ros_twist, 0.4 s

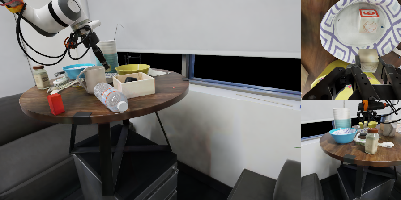R 632 75 78, 32 -24 -91, 61 79 0, 30. Camera 75 -612 221, 74 56 -37, 59 -81 -4

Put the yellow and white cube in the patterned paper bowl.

twist: {linear: {x: -0.007, y: 0.008, z: -0.070}, angular: {x: 0.00, y: 0.00, z: 0.00}}
gripper: {position: 0.000}
